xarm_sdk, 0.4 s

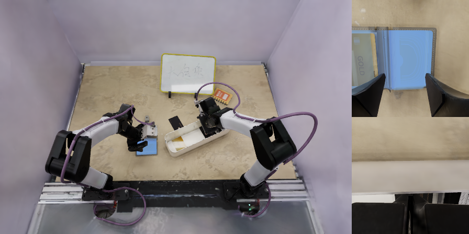R 290 -156 24, 37 12 -92, 40 -92 4, 0. L 217 166 33, -3 -56 -83, -100 -4 6, 63. Camera -159 13 957, 49 -1 -87, -1 -100 1
right.set_servo_cartesian([290.3, -156.2, 24.4, 177.2, -22.8, 24.4])
right.set_gripper_position(0)
left.set_servo_cartesian([217.3, 165.7, 32.6, 175.8, -33.6, -85.4])
left.set_gripper_position(611)

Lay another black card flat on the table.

right.set_servo_cartesian([273.7, -138.1, 21.6, 179.7, -21.2, 23.8])
left.set_servo_cartesian([217.4, 165.8, 32.6, 176.0, -33.7, -85.5])
left.set_gripper_position(615)
